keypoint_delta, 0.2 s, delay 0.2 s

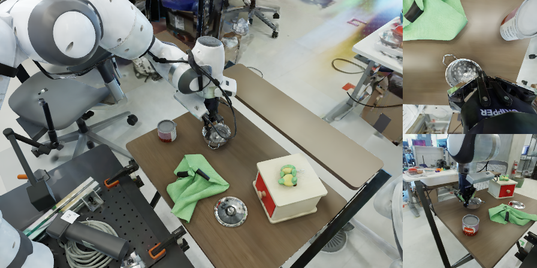R 24 768 719, 0 100 -1, -65 1 76, 8. Camera 806, 0 75 66, 100 0 0

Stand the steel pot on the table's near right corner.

R514456443494501505505500495
